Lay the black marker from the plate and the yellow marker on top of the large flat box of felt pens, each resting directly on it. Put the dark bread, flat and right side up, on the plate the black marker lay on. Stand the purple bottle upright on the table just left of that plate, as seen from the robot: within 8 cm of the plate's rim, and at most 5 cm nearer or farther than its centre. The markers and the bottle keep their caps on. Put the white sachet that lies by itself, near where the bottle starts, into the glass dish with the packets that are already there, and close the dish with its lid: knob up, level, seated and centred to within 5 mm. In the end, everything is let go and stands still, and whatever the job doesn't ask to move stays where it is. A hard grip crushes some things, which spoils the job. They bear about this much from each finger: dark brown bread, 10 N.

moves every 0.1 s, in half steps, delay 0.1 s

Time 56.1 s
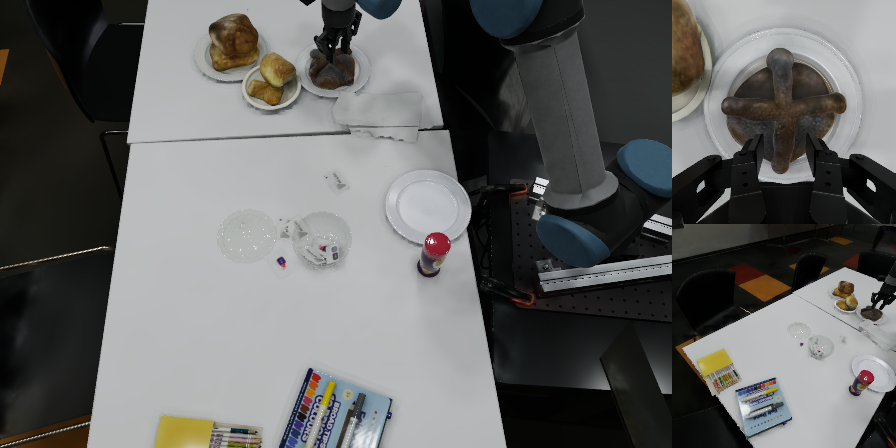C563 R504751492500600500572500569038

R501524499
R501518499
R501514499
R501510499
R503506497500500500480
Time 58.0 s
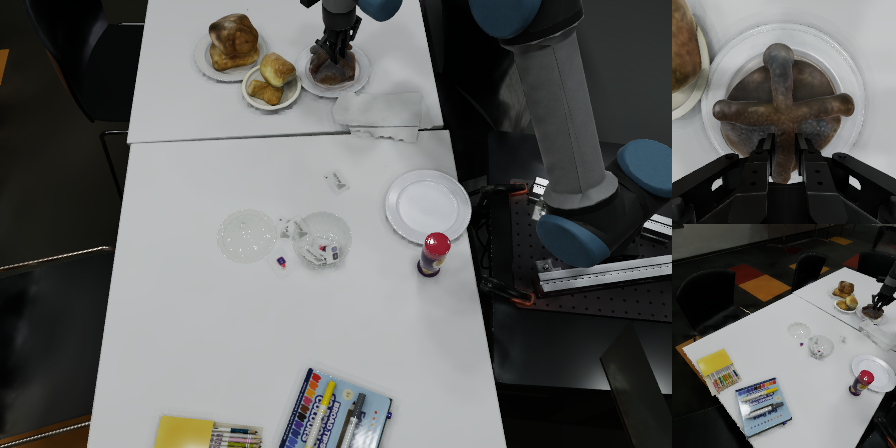C563 R504749492500600500572500569018

R497458503
R497470503
R497468503
R497466503
R497458503
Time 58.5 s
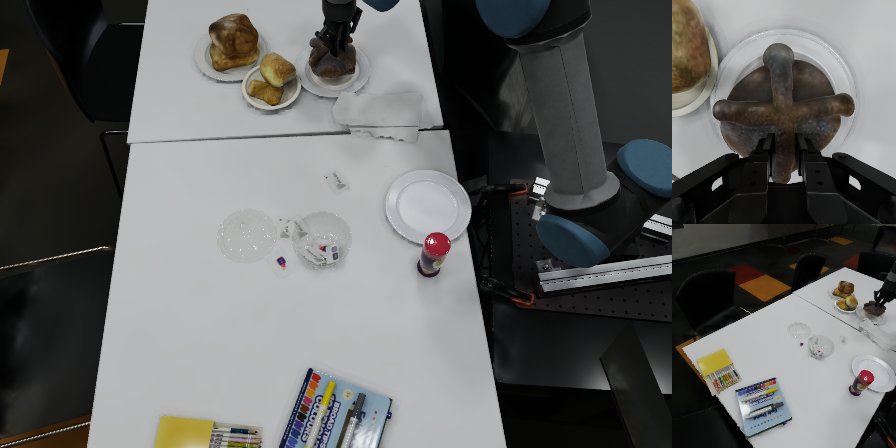C563 R504743492500600500572500569018

R497460503
R497458503
R497458503
R497468503
R497468503
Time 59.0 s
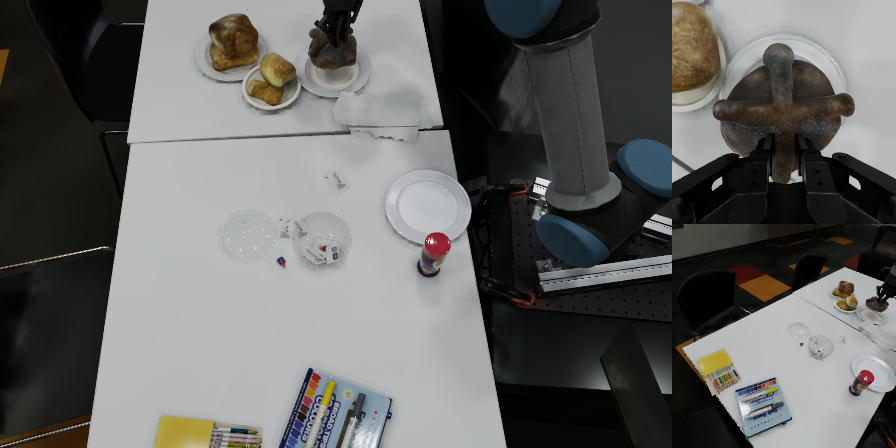C563 R504736492500600500572500569018

R497466503
R497458503
R497458503
R497458503
R497458503
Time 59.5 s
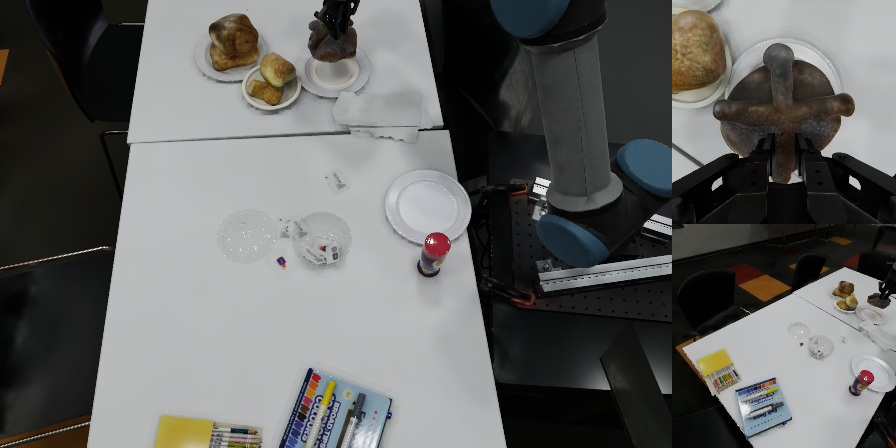C563 R504730492500600500572500569018

R497468503
R497480503
R497490503
R499492501
R499492501
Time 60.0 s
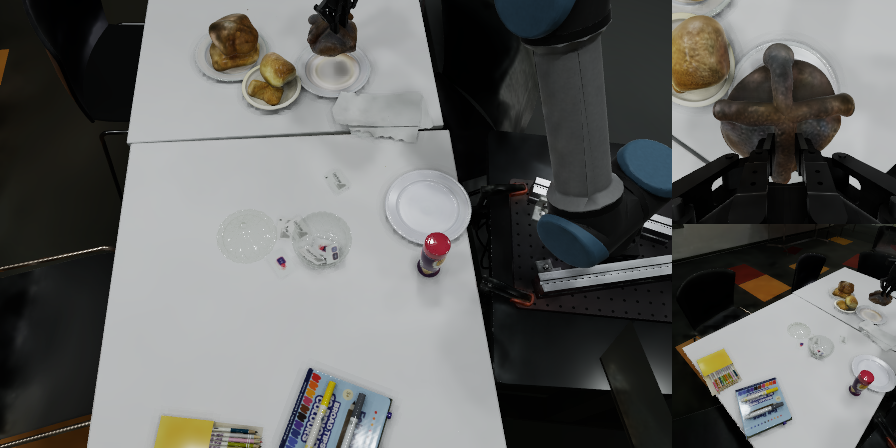C563 R504726492500600500572500569018

R499494501
R499496501
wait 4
R502500493500496500500
R507502475500490500500
R513506447500480500500
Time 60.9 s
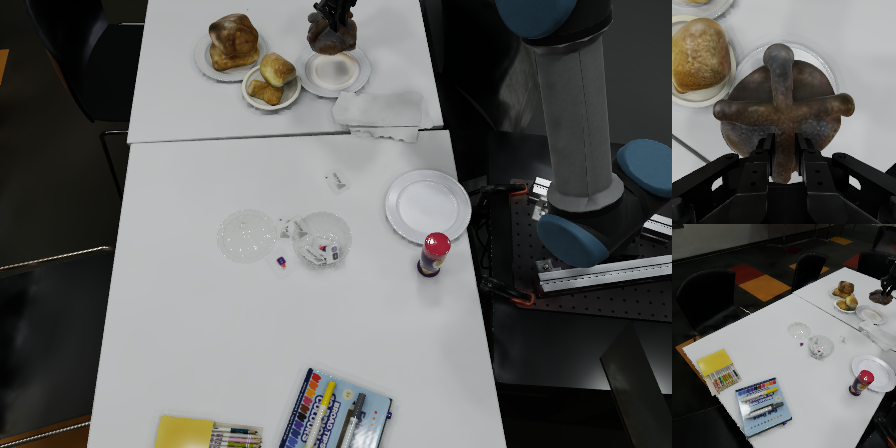C563 R504725491500600500571500571018

R522512414500468500500
R533518388500458500500
R543522364500450500500
R555526348499444499500
R567532334499438499500
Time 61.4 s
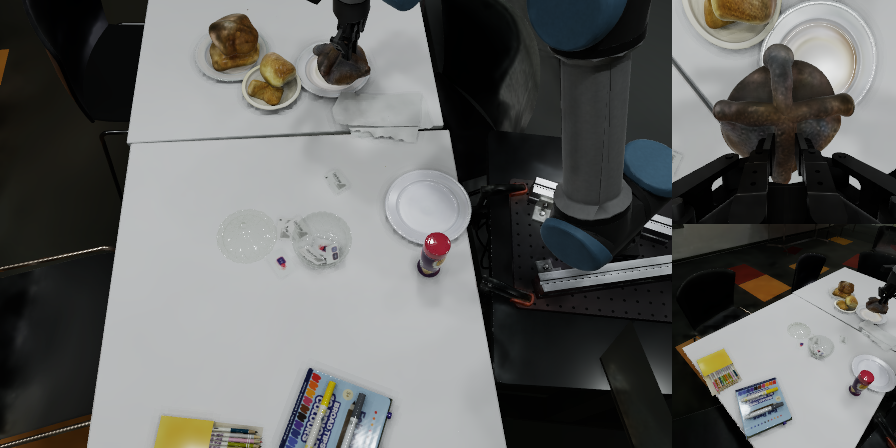C563 R512729466500600500545500589018

R580536328500436500500
R592542322500434500500
R600542323500434500500
R607546327500436500500
R608544340500440500500
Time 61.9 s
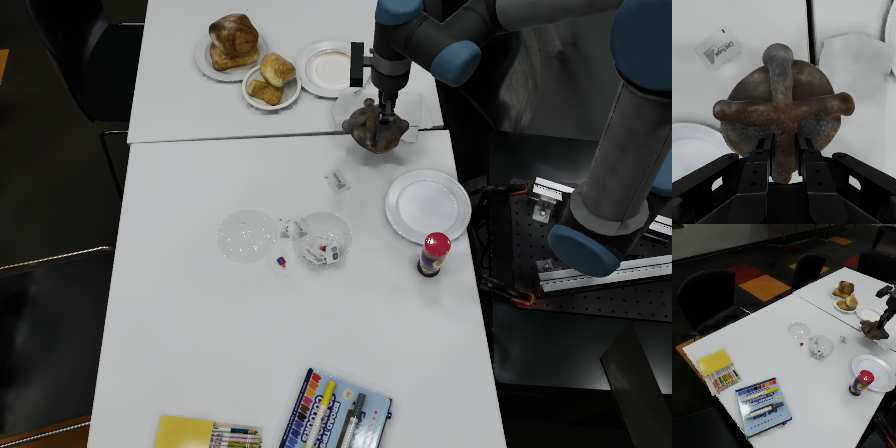C563 R535739424500600500491500600018

R604544357500446500500
R597540375500452500500
R585536397500460500500
R567528422500468500500
R541520451499480499500
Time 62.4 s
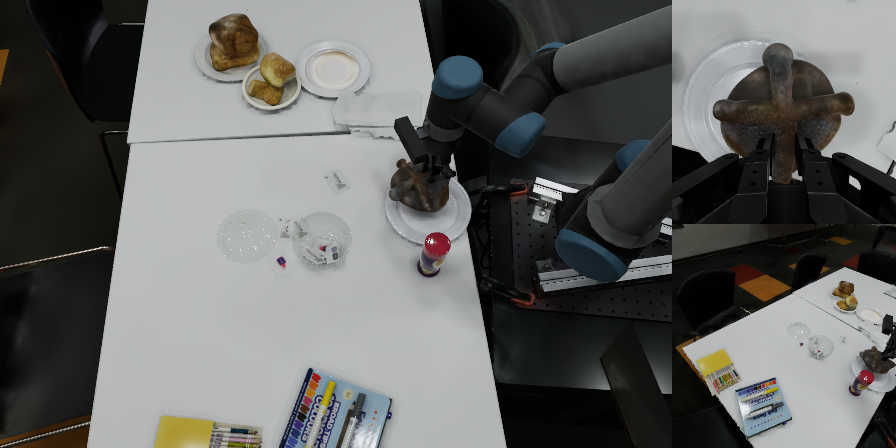C563 R554746400500600500460500591018

R519510477500492500500
R505504493
R503502497
R503502497
R503504497
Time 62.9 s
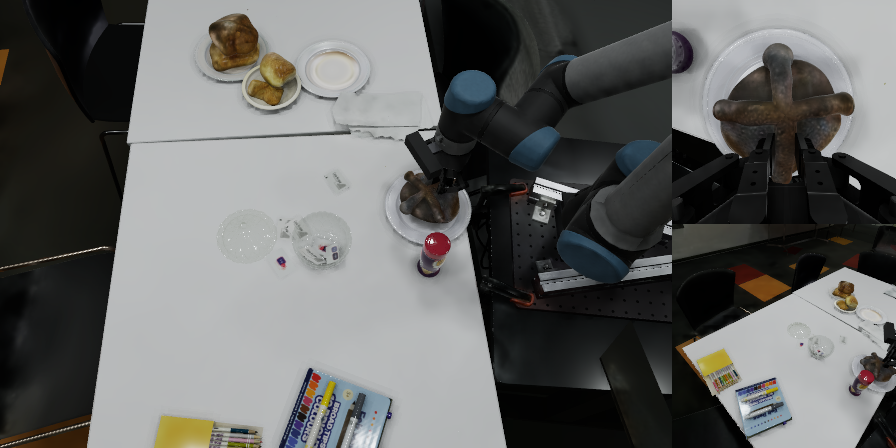C563 R556747398500600501458499591018

hold
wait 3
R500506500
R500514500
R500522500
R501524499
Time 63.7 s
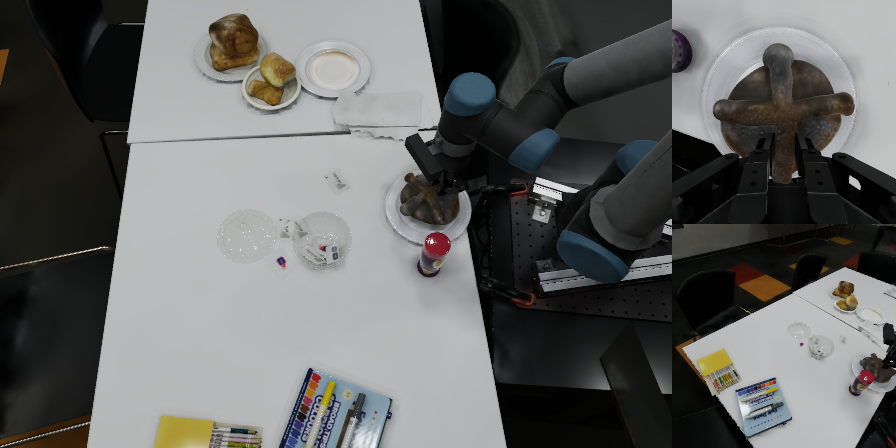C563 R556749398500600500458500591018

R500522500
R500514500
R500510500
R500510500
R500510500
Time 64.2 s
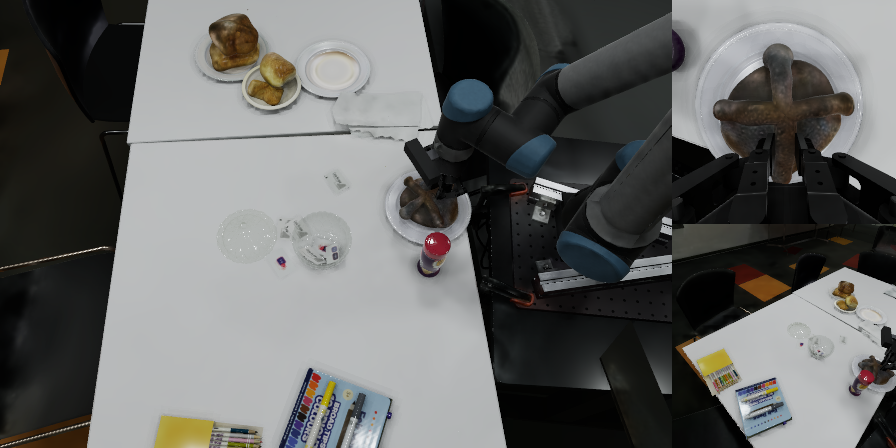C563 R556752398500600500458500591018

R500508500
R500504500499500499520
R500502500499500499520
R500500500500500500519
R500500500500500500506
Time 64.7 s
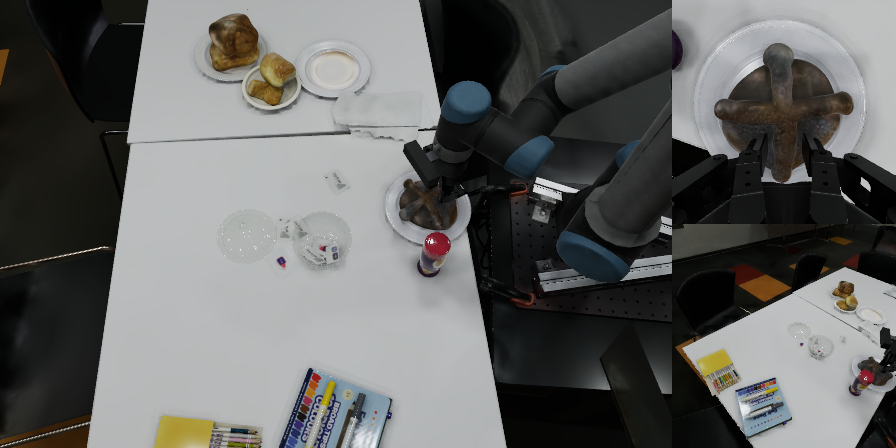C563 R556753398500600500458500591038

R500488500
R500476500
R499466501
R497470503501500501537
R497474503501500501537
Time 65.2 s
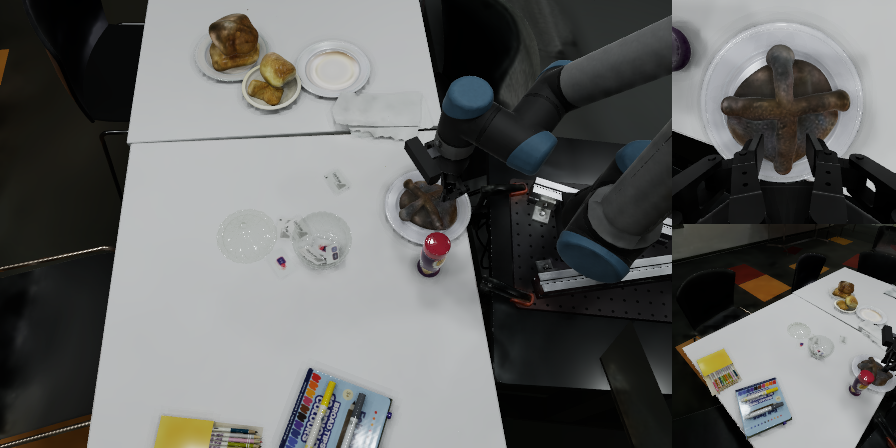C563 R556749398501600500458501591039

R499486501501500501536
R499492501500500500523
R499498501500500500511
hold
hold
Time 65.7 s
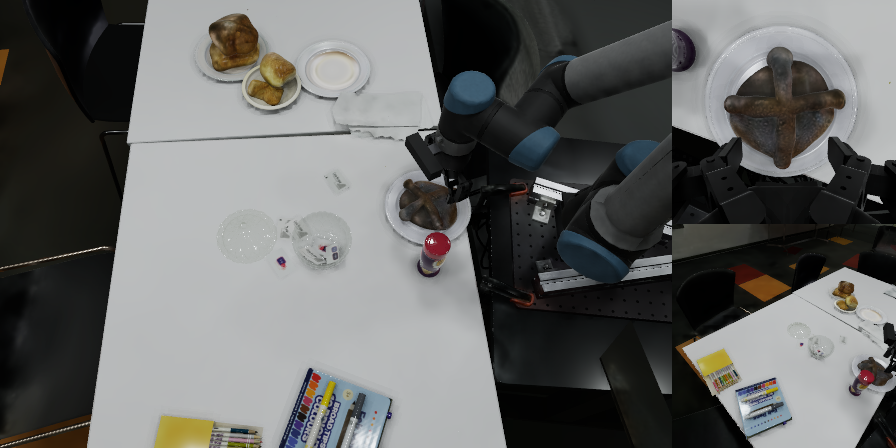C563 R556747398501600500458500591075

hold
R484498506
R447494525500496500500
R394492547
R346496561500492500500
R315510560500492500500
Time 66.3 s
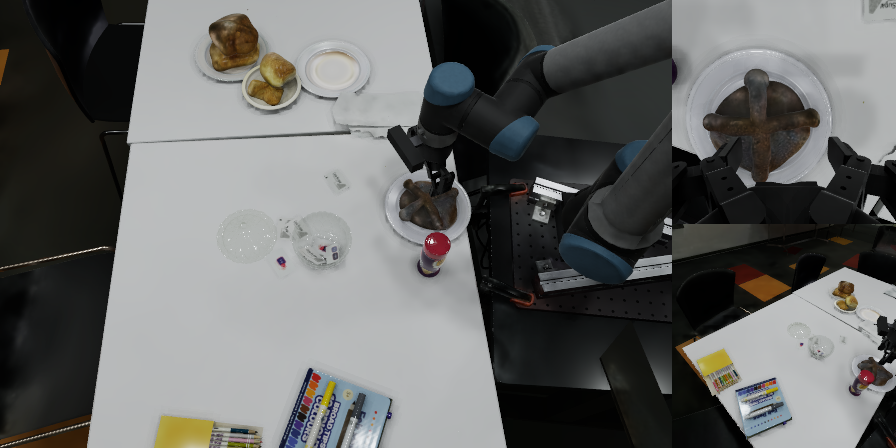C563 R540746405500600500455500590075

R307526551500490500500
R317536538500494500500
R349540523500494500500
R401532510
R457518501
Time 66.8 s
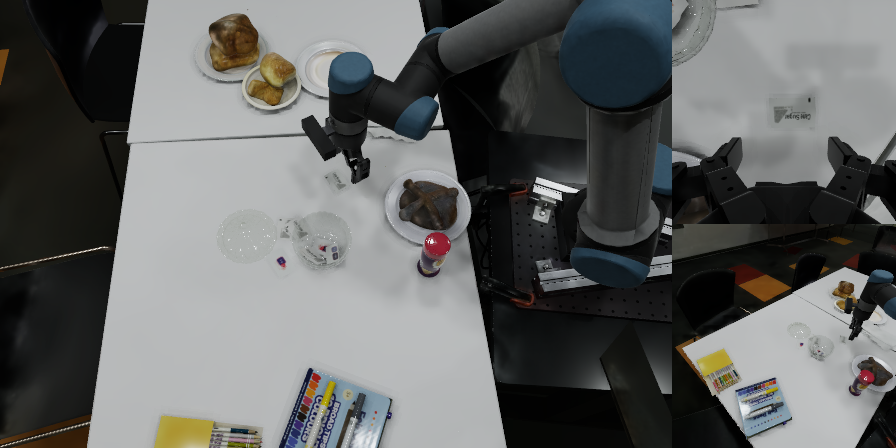C563 R503752413500600500450499587075

R492506500
hold
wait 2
R501514499
R501526499
R504536499
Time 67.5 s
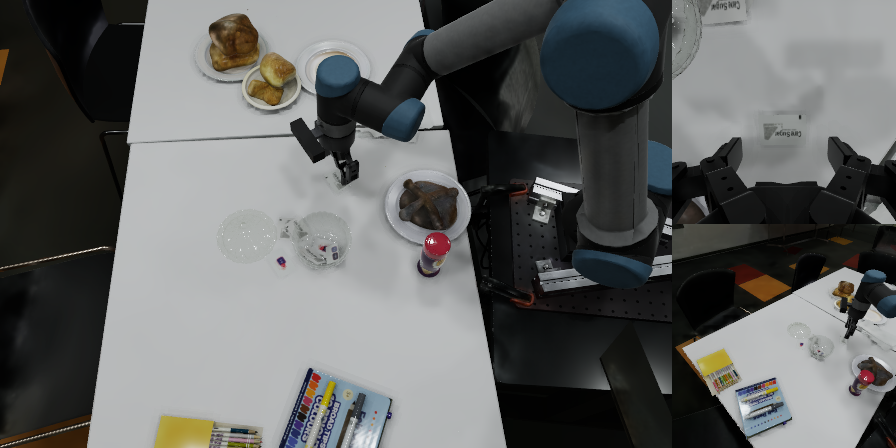C563 R502755413500600500450500587075

R504536499
R504524499
R501524499
R501528499
R503532500
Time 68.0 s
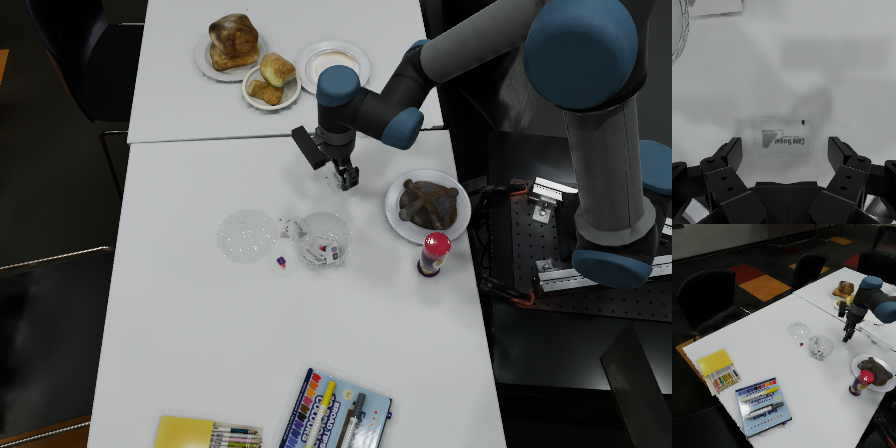C563 R502761413500600500450499587075

R503526500
R503518500
R501514499
R501510499
R503506500499500499476
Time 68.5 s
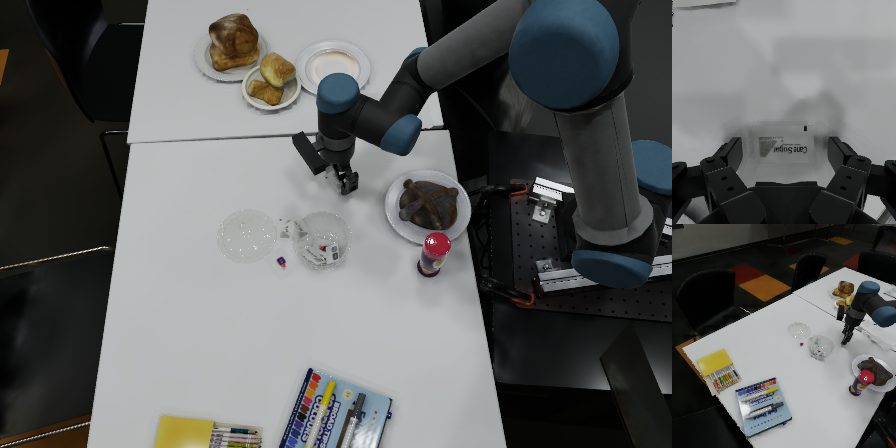C563 R502764413500600500450500587075

R503504500499500499476
R501502499500500500477
R501502499500500500492
hold
hold
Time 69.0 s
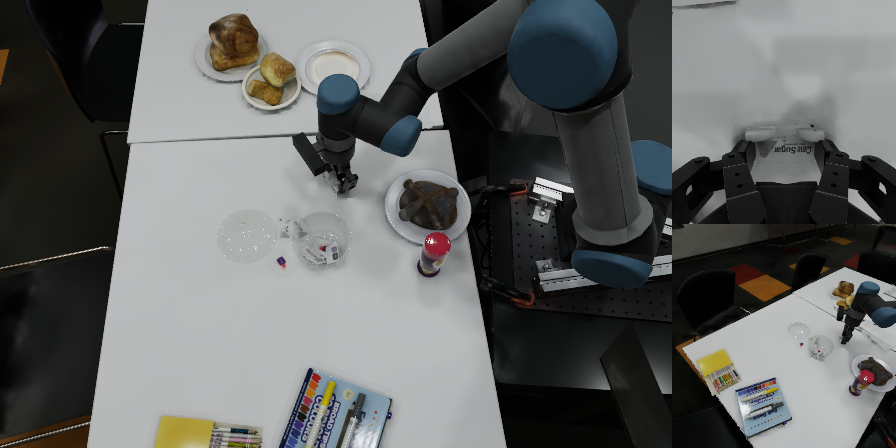C563 R502764413500600500450500587051

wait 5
R500494500
R500486500
R500476500
R499468501
R497462503
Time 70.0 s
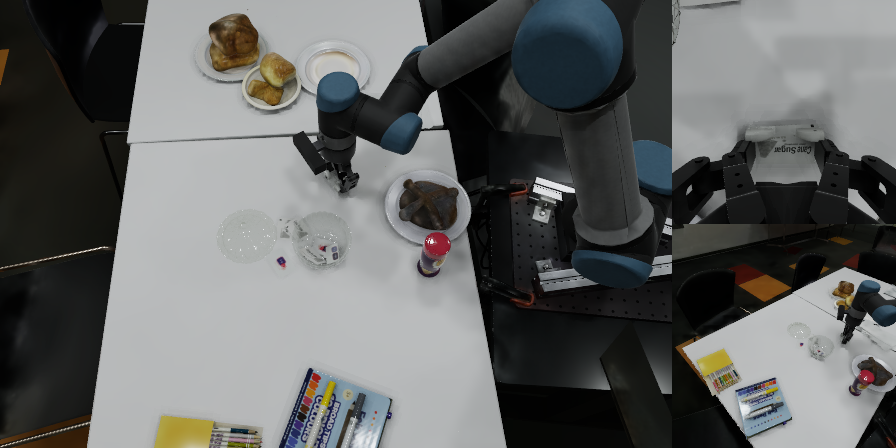C563 R503762412501600499450501587051

R496458504
R494458503
R494468503
R494470503
R493466504
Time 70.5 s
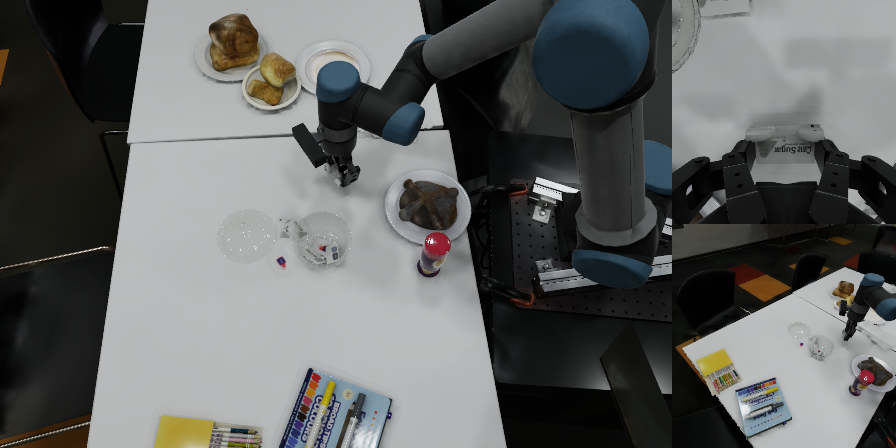C563 R503756412501600499450501587051

R493458504
R493456504
R496458504
R496468504
R494480503
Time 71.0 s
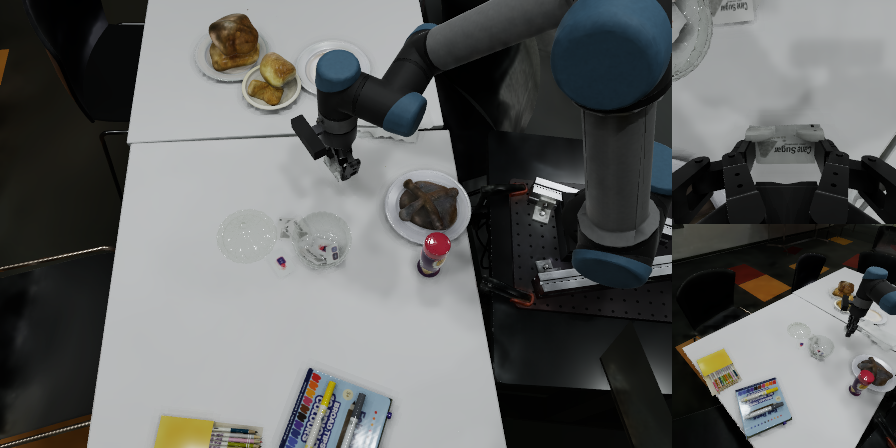C563 R503749412501600499450501587051

R494490503
R494490503
R494492503
R494492503
R497494503
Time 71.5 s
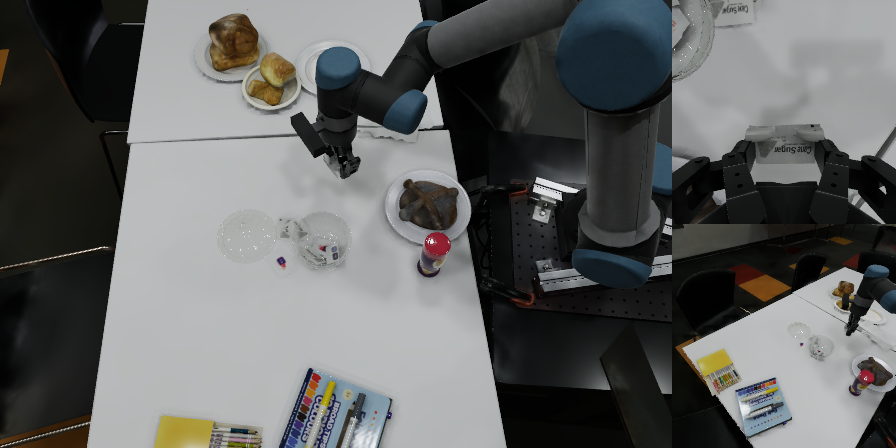C563 R502748412501600500450501587051

R499496501
hold
hold
hold
R492500477
R475498417
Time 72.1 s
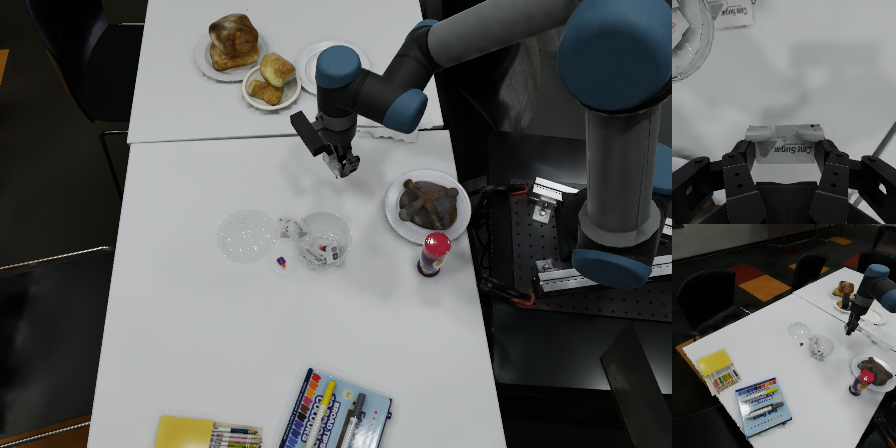C563 R502748412500600500450500587051

R461496343
R460496292
R474498292
R489500350
R498502428
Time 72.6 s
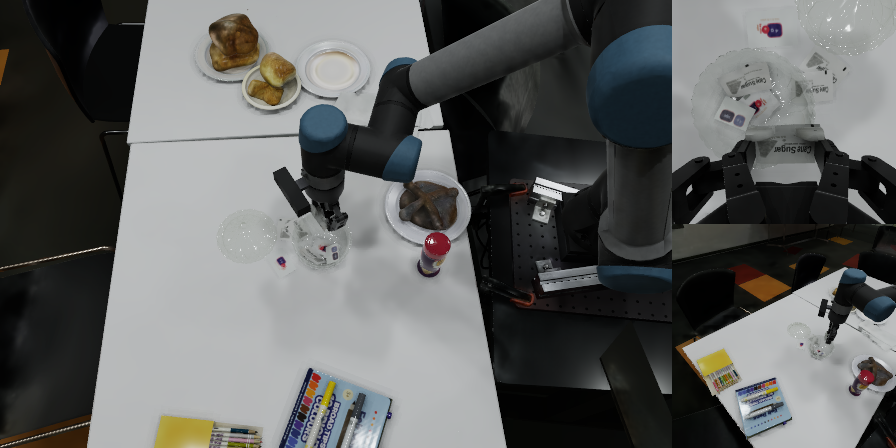C563 R495746374500600500450500587051

R501504480
R501504499
R501504499
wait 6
R494506497
R486510494
R489520494
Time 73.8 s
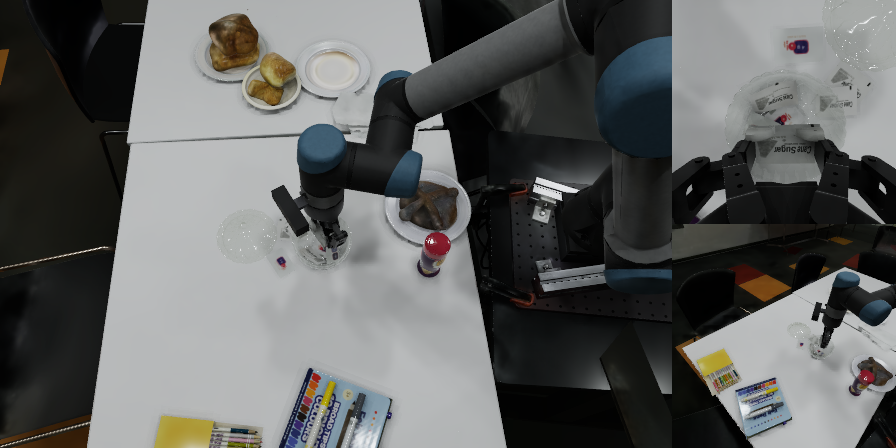C563 R494748371500600500450500587051

R494526497
R500532500
R500530500
R501524499
R503518500
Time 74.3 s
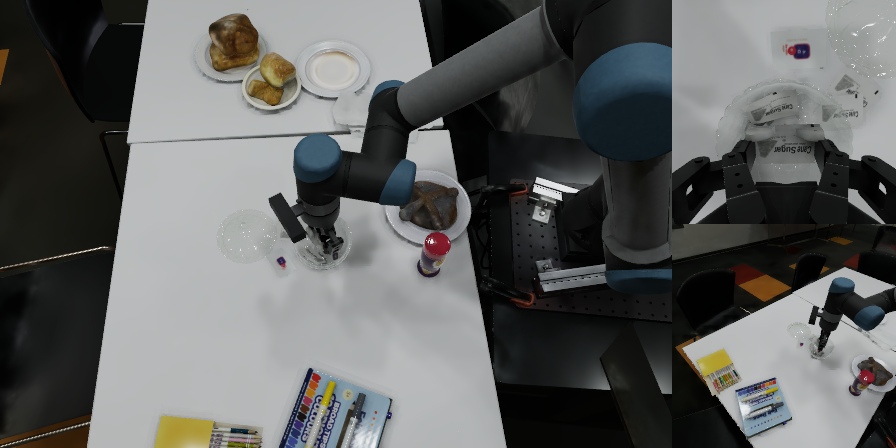C563 R493753371500600500450500587051

R503514500
R503512500
R503508500
R503506500500500500512
R503504500500500500512
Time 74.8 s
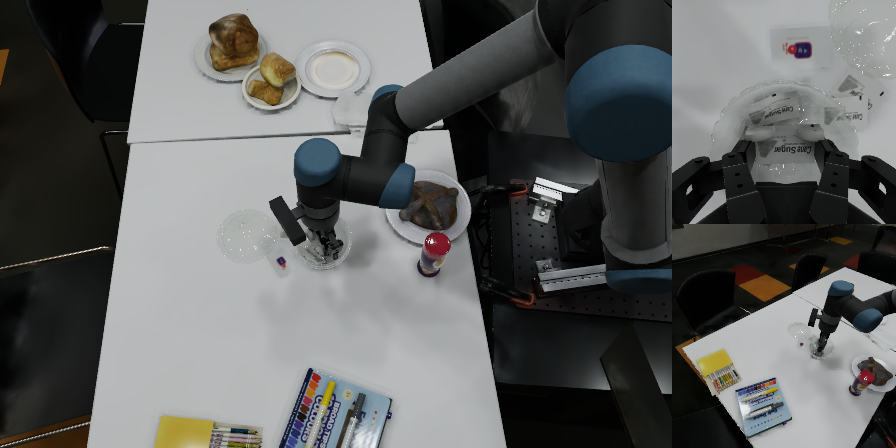C563 R493755370500600500450500587052

R503502500500500500511
hold
R503490500
R501476499
R500466500
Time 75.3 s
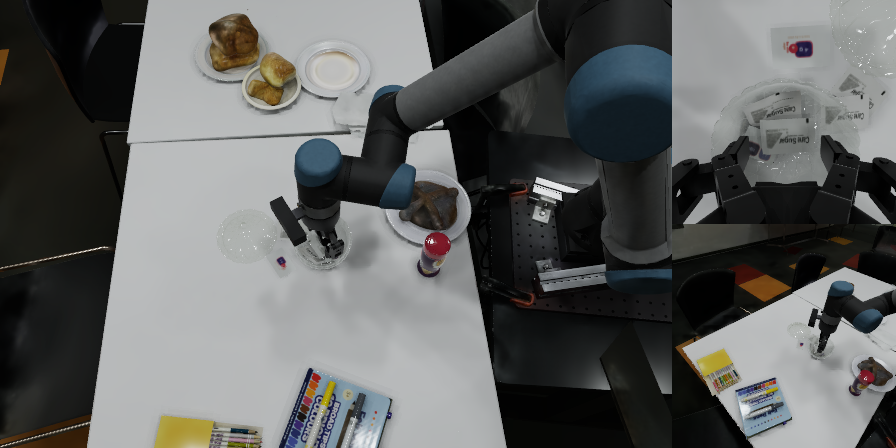C563 R494754370500600500450500587063

R499462501
R499462501
R499464501
R496476501
R496486501
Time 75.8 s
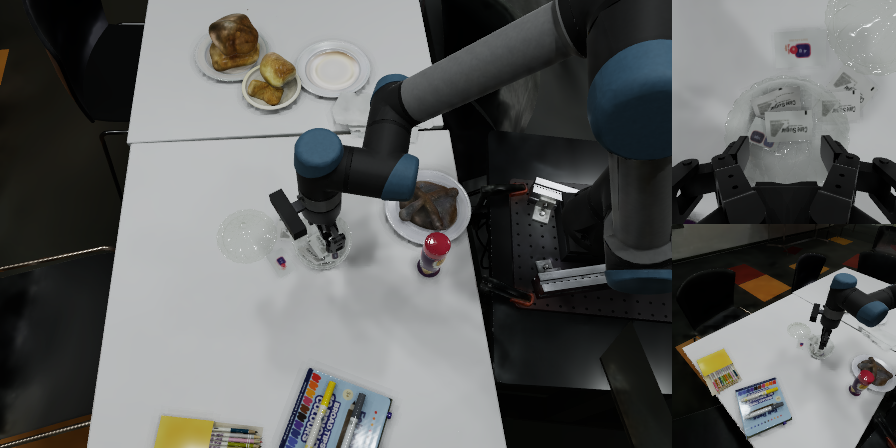C563 R494748370501600500450500587063

R496494501
R499494501
R499496501
R499496501
hold
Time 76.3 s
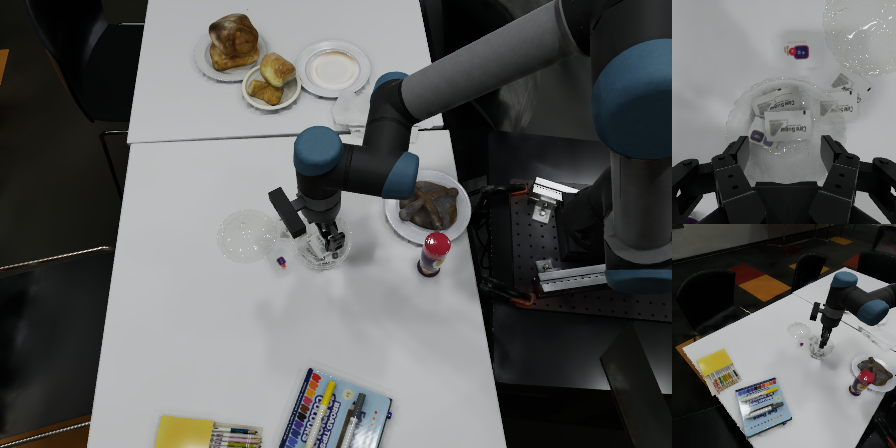C563 R494747370500600500450500587063

hold
R487496504
R454492510
R412486519
R374484526
R359484530
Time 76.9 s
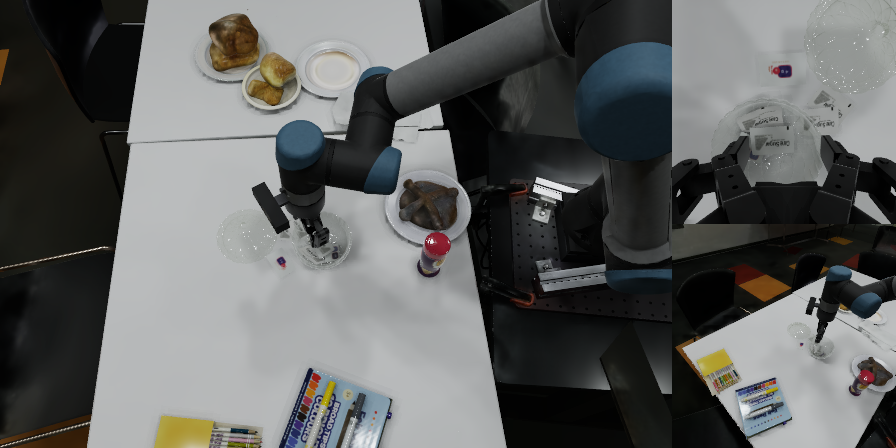C563 R481744373500600500450500587063

R359486530
R373488528
R399492523
R434496515
R473502506
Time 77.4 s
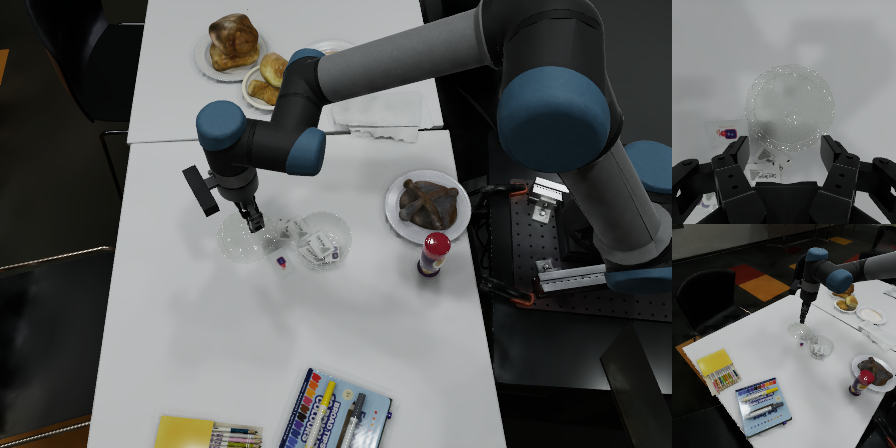C563 R454741379500600500450500587063

R496504501
R503506500
R500506500
R500506500
R500506500
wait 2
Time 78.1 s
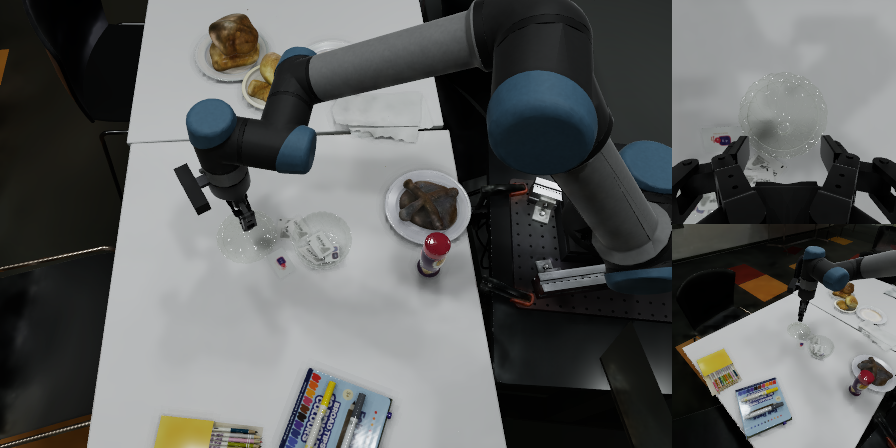C563 R453741379500600500450500587063

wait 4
R501512499500500500475
R500524497500500500475
R500532497500500500476
R499526499500500500492
R500526497
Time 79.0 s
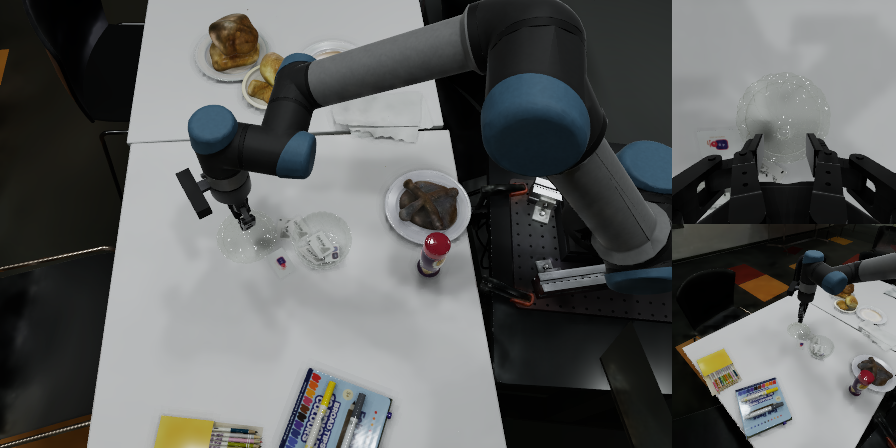C563 R453746379500600500450500587038

R500530497
R501532499
R501524499
R501516499
R501510499
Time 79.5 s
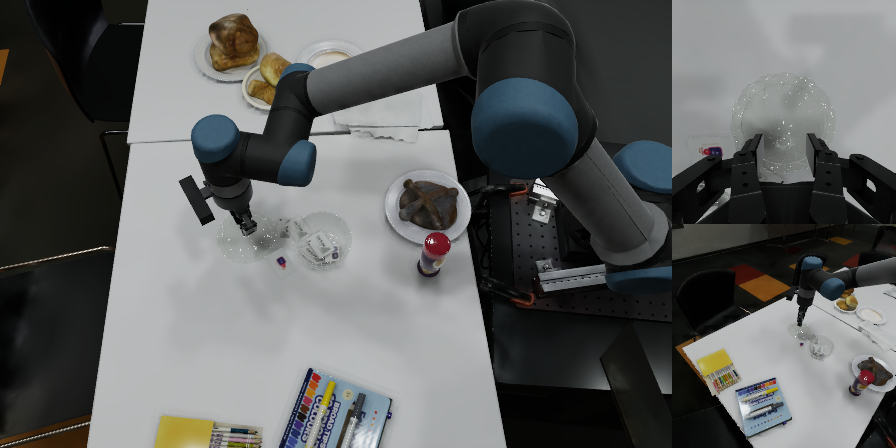C563 R453751379500600500450500587038

R501508499
R501504499500500500462
R501504499500500500462
R501502499500500500463
R501502499500500500478
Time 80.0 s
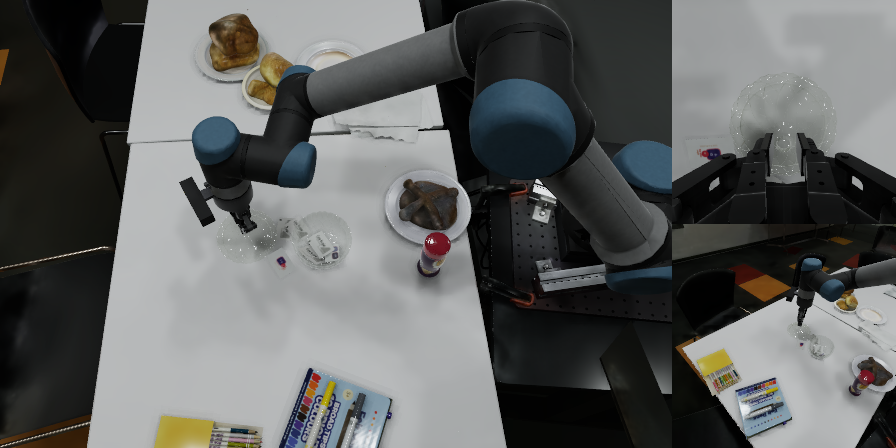C563 R453752379500600500450500587013

R501500499500500500487
R501500499500500500487
R501494499500500500487
R501486499
R501476499
R500466497
R499460499
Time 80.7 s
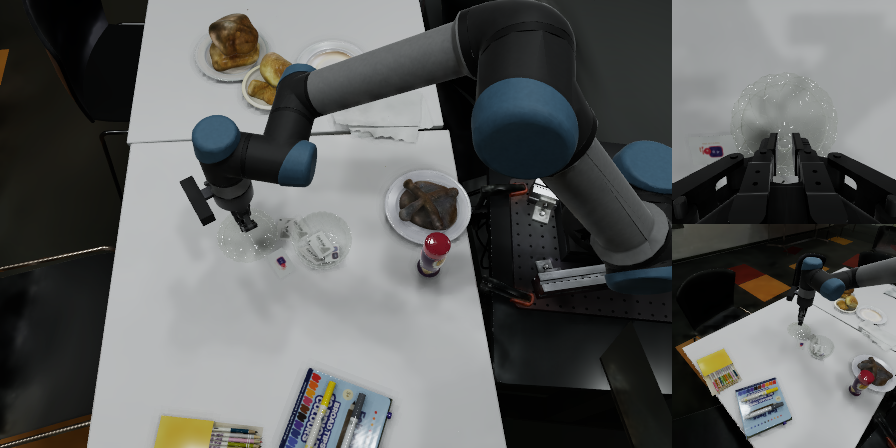C563 R454749379501600500450500587013

R496456498
R494456500
R494466500
R496466501
R497462500
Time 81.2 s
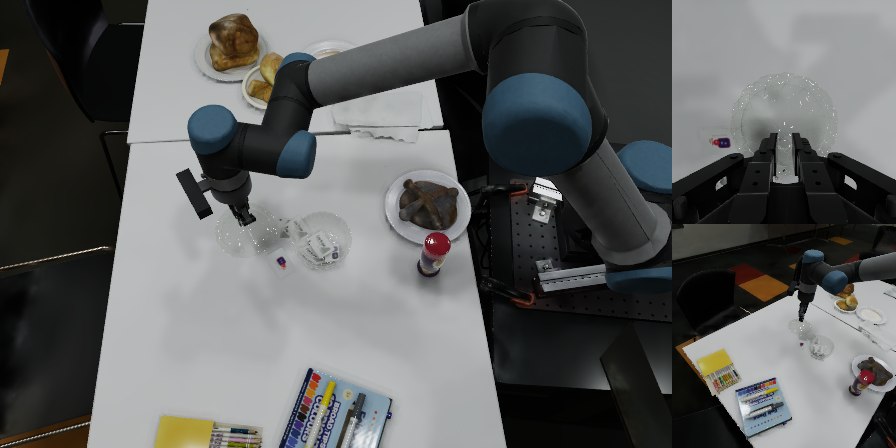C563 R454744379501600500450501587013

R497454500
R496454501
R494454500
R494466500
R496478501
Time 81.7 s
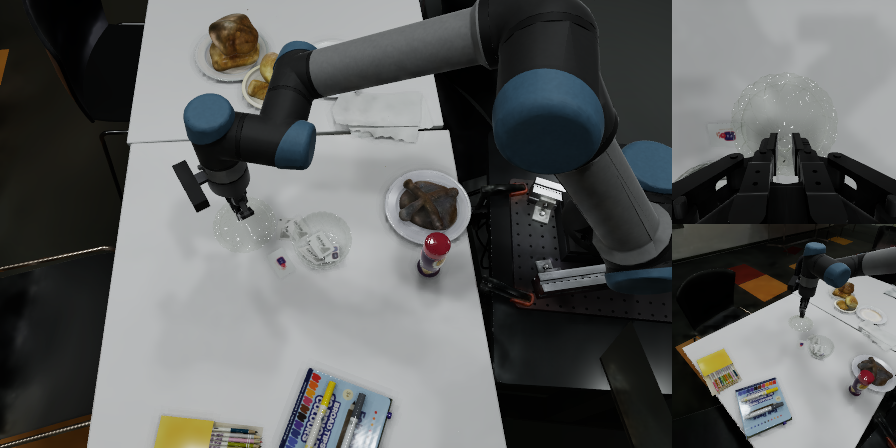C563 R454736379501600500450501587013

R496486501
R496488501
R497492500
R499496499
hold
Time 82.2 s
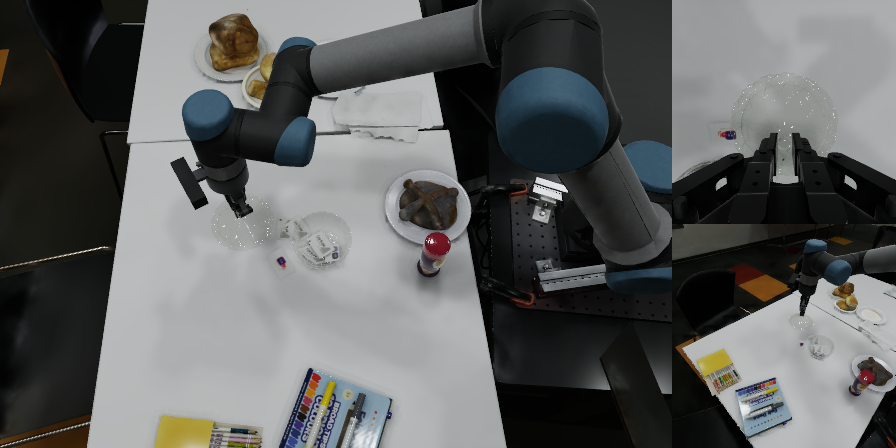C563 R453735379500600500450500587013

hold
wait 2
R510498499
R537492493
R574488486
R611486479
